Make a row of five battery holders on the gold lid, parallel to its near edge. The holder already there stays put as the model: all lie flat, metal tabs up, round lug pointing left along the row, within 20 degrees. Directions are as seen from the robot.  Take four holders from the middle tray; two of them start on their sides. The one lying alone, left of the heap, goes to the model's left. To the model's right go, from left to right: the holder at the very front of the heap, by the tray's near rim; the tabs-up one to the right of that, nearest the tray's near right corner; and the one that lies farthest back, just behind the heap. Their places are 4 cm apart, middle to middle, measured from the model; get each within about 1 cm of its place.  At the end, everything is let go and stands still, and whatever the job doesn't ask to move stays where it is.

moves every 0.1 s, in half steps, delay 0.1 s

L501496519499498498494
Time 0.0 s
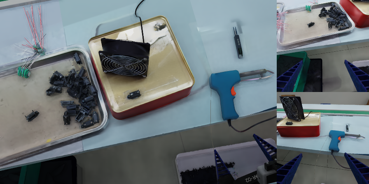C570 R558698291466530589593498536104e598631180 L448701265490561579599503510103e463636151

L504494538497496495493
L504480563498496493481
L504474571496496491485e472566561
L504468573498496491491e459562568
L506470572496496493483
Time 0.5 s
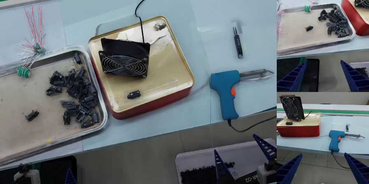C570 R558698291466530589593498536104e598631180 L448698278491565575599497515083e460647162

L508470572496496493483
L507464576498496491490e454550596
L503476550498496493500e444526564
L503480550497498495484
L507482560494496492483
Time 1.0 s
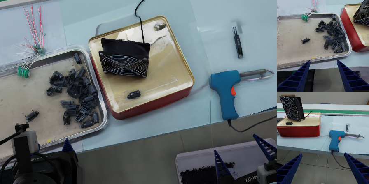C570 R558698291466530589593498536104e598631180 L450693293493570571598490519061e451658182

L507472574496496491490
L505480551497498495500e458506572
L502484548497496495484e453500570
L505486559494496492484
L509478575494496490490
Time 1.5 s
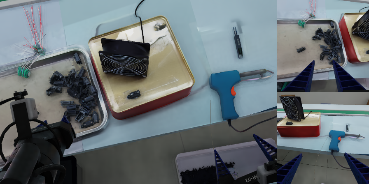C570 R558698291466530589593498536104e598631180 L451688306495573569596485523041e445661200

L503484550495496495500
L504490549495496495485e475486564
L505494561494494490485e472480575
L505488576494496492491
L504494549495498495500
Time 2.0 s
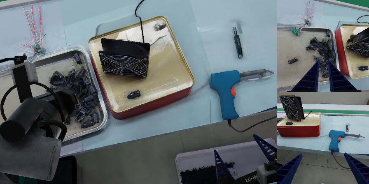C570 R558698291466530589593498536104e598631180 L453685323498577564594479528022e441658222

L504498549498496493500
L505508561494494492500e493474560
L507506574494494490500e491466574
L502504548495498495500
L503522542495498495500
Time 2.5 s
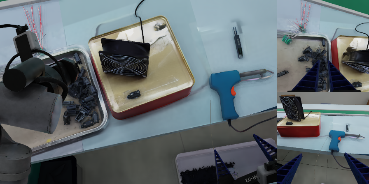C570 R558698291466530589593498536104e598631180 L454685336500579562591474532021e441653236

L503536550494494492500
L506544557492494490500
L504528538496496493500e495476534
L501538521495496495500e491482520
L500552516493496494500
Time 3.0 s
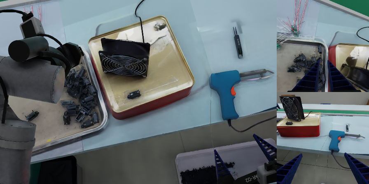C570 R558698291466530589593498536104e598631180 L455694348504581558588470537021e443649245

L503556513493496494500
L503542513495498495500
L500528508
L501522504497498497500
L501522502e490492506
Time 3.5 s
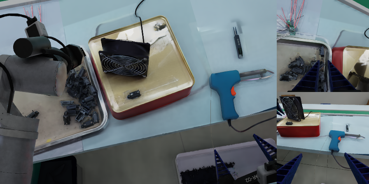C570 R558698291466530589593498536104e598631180 L455703350505583555586468540021e444647248

L501520502499498498500e487492503
L496516499
L502514501
L500512500499500498500
L502512499
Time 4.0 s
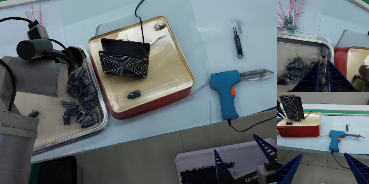C570 R558698291466530589593498536104e598631180 L455708350506584554585467541021e443646248

L501510502
L501510502
L500506500e491494502
L500500500e489494501
hold
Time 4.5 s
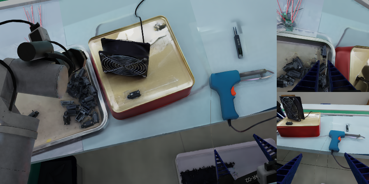C570 R558698291466530589593498536104e598631180 L455710350507584554585466542021e443646249

hold
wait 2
L503502505500498500500
L502506507
L502510507
L501512504500498500500
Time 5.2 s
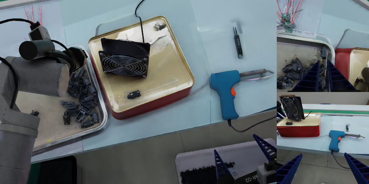C570 R558698291466530589593498536104e598631180 L455710351506584554584466542021e443645250

L502510507
L502510507
L500510506498498499500
L501510504e496490509
L502510507e496490509
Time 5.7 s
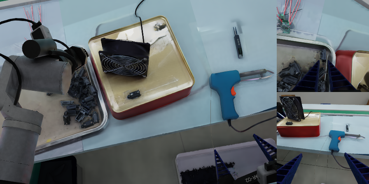C570 R558698291466530589593498536104e598631180 L456712353506584554583466543021e444644252

L497510505499498502500
L499510504
L500510506
L500510506
L501512504
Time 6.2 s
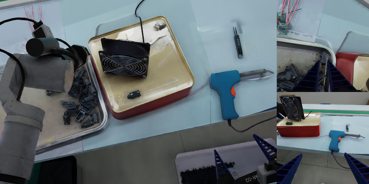C570 R558698291466530589593498536104e598631180 L456714355505584554583466544021e445642254

L501512504
L501510502
L500508500
L501510498e491494502
L499512496e491494502
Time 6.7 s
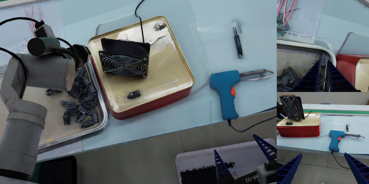C570 R558698291466530589593498536104e598631180 L456716356506584555583465544021e446641255

L500500500500500500500
L500500500
hold
hold
hold
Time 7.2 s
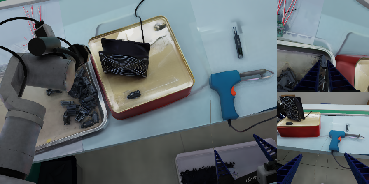C570 R558698291466530589593498536104e598631180 L456716357506584555583465544020e445640256

hold
L497502495499500502500
L494502492
L492500490
L494500492499500502487
L499500498499500502487
L500500500500500500493
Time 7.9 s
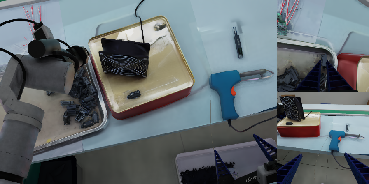C570 R558698291466530589593498536104e598631180 L455716355505584555583466544013e444641255

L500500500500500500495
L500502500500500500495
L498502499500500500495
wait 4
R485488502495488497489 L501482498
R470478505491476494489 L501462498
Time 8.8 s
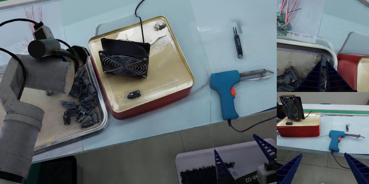C570 R558698291465531588593498538102e600631181 L455715355505584554583467544013e443641254

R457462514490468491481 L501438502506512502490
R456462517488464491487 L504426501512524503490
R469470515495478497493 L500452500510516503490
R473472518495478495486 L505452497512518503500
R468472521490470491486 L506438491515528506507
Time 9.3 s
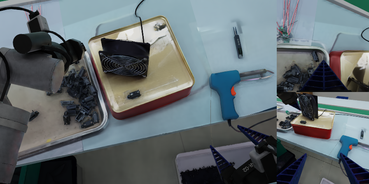C570 R550692294447543573580497560076e620627195 L456702354511581558589466530000e437641251

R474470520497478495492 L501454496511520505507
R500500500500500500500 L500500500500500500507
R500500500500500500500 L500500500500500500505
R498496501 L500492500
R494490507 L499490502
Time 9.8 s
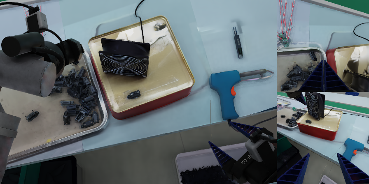C570 R547688296441545567574496568069e627625204 L456696354514578561592467521005e433641249

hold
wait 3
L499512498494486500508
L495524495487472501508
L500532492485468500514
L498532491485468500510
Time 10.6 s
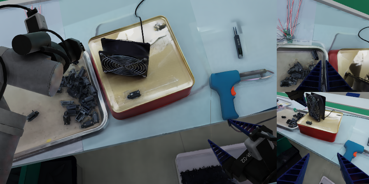C570 R547688297441545567574496568069e628625205 L455700353504582557587469539016e436641250

L498532491485470500508
L498524493489474501500
L497520495492480500500
L499518496494486500500
L499514498496490501500
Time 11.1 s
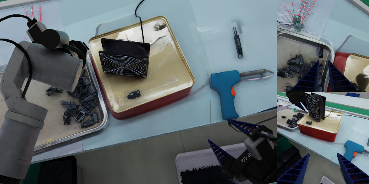C570 R547688297441545567574496568069e628625205 L454706351493587549576473559024e443641254

L501512498496492501500
L498512499496494501500
L500512500496494499500
L500512500496492499500
L500506500
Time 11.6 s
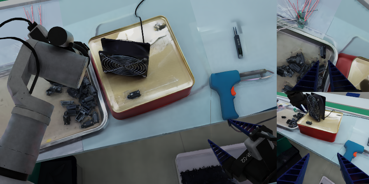C570 R547688297441545567574496568069e628625205 L454709351490588546573475564024e445640256

hold
hold
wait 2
L497504503
L498508506
L500508506
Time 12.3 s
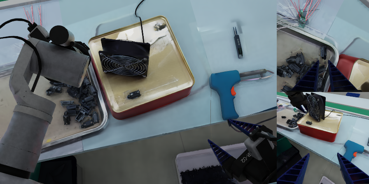C570 R547688297441545567574496568069e628625205 L453710351489589545572475565024e447639257

L501504504
L499506504
L500508506502500501500
L500510506
L500508506e497488510
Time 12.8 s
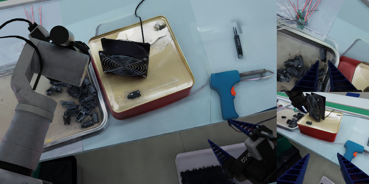C570 R547688297441545567574496568069e628625205 L453712353489588546571475565024e448638258

L500508506e497486510
L494508507
L498508501
L502508501
L503508505
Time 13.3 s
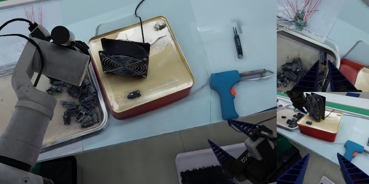C570 R547688297441545567574496568069e628625205 L453714354489588546571475565024e448637259

L501510504
L501510502
L502510501
L502508501
L502508501
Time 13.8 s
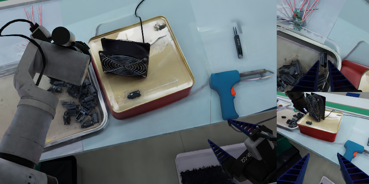C570 R547688297441545567574496568069e628625205 L452716355489588546572475565024e450636261

L502508499
L500500500
L500500500
hold
hold
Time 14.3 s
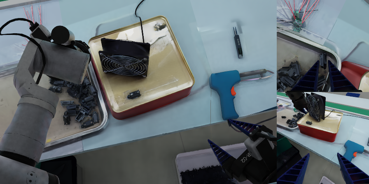C570 R547688297441545567574496568069e628625205 L452716355489588546572475565024e450635261

L502500501502500501484
L502500501502500501484
L502502499500500500491
L500502500500500500493
L500500500500500500493
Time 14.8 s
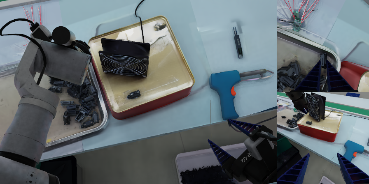C570 R547688297441545567574496568069e628625205 L452716356489588546572475565015e450636261

L501500498500500500493
hold
hold
hold
hold
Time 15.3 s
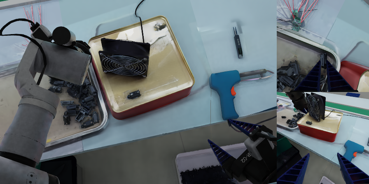C570 R547688297441545567574496568069e628625205 L453716355489588546572475565015e450636261

L498480499
L498460499
L503436505506506502490
L507426506512512503490
L505424503514514504490
L508424502515516506490
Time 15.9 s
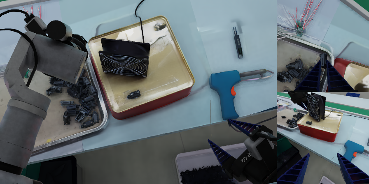C570 R547688297441545567574496568069e628625205 L452702355489585551576474560015e442637257

L508424500516518508490
L509424498516518510490
L506452500511512507490
L511452497513514507490
L513440491517518513490
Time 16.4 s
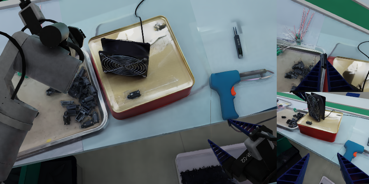C570 R547688297441545567574496568069e628624207 L453687354491578562585474546015e434638252

L512440493517516513490
R484492506493490494494 L521446485519516515490
R468484512487482488494 L525442476522520520490
R472480511494486492500 L523462481513514512490
R468476512490482491491 L527474476513514514490
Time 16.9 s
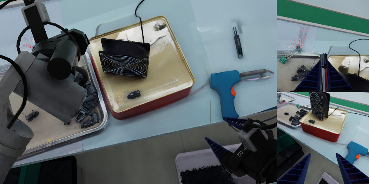C570 R543685299438552560568496573063e632622221 L457673350491566575593480530015e428640245

R459476514481476485491 L534476465519516522490
R445458527484470483487 L547486454523520524490
R446462523482470483492 L545494454522520526490
R450462526484470481488 L543504455520520528490
R453464529484470481491 L542506459520518528490e505530456
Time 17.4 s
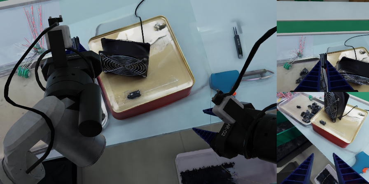C570 R531679302437571532549504587045e632616254 L466669341489548587599499513015e426644237

R451464529484470483487 L539510461520518528490e509528459
R450464532484472483491 L541512463518518527490
R449464530482472483488 L536510464517516531490
R449464530482472483492 L534510465517516531490
R449466530480472482495 L533510467515516531490
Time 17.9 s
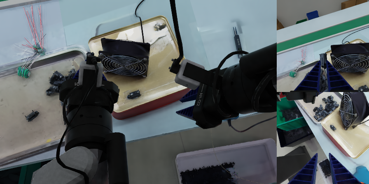C570 R519670307445583502525515596025e614613281 L474670332491528596597525501015e427649228

R449470528480472482500 L528510470514516533490
R448472526480474482500 L526510472514516533490
R448472524480474482500 L526512472512516534490
R445478521480474482500 L524510473512514534490e503508480
R443484520480474482500 L523508475512514534490e501508480
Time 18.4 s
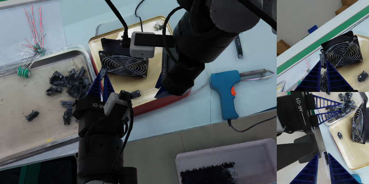C570 R506663312462589473503530595025e584610297 L481671325498513599584553494015e426650224

R451508506481478485500 L523510475512514534490
R462526494483484485500 L523506475512516534490
R483524494490492491500e441478497 L521508476509516536490
R494508500e485476502 L520506478509514536490
R506502508 L522502481512514534490
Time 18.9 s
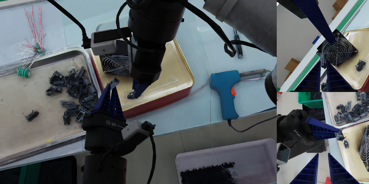C570 R498666312474587459494541591025e561605300 L486673318509504600563578491015e425650221

L522502481509516536490
L520502480509516537490
L519500482510516534490
L513500489505510520490
Re501484502 L508500492503508519490
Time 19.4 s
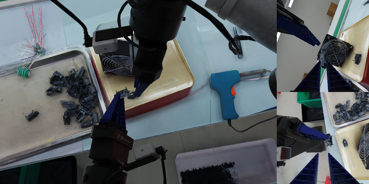C570 R498666312475588459494541591025e561603300 L491673314520501598537592492015e422648221

Re501482502 L511498490505510522490
R505502503 L513498489505510520490
L510498494503506511490e495498495
L509496496501506511490
L505496495502506515490
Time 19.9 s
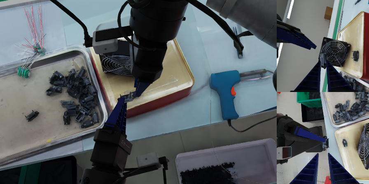C570 R498666312475588459494541591025e562601300 L493674311526502596522597492015e420646221

L508496494504508516490
Re499484502 L510498492502508515490
Re499482502 L508496494501506513490
R503500503 L505496497
L504498501
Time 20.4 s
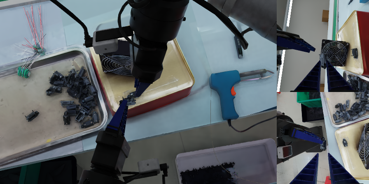C570 R498666312475588459494541591025e562599300 L494673310531503595511599493015e418645222

hold
hold
hold
hold
hold
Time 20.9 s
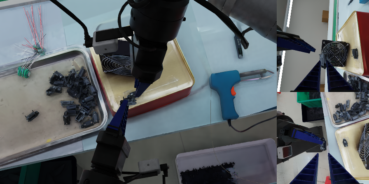C570 R498666312475588459494541591025e562599300 L494673310531503595511599493015e418644222

hold
hold
R501504498
R501510496
R501514496
R502514494
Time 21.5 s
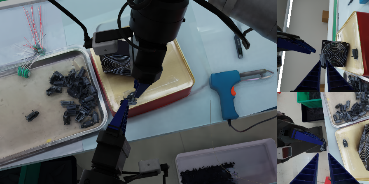C570 R498667312474588459493541591025e562600300 L494673310531503595511599493015e418645222

R502514494
R502514494
R501514496
R499512496
R499512496
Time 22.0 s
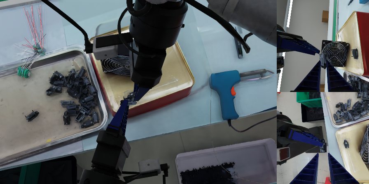C570 R498669311474588459493541591025e563601300 L494673310531503595511599493015e418645222

R498514493
R498514493
R498514493
R499508496498500499483
R501506498498500499483e498492501
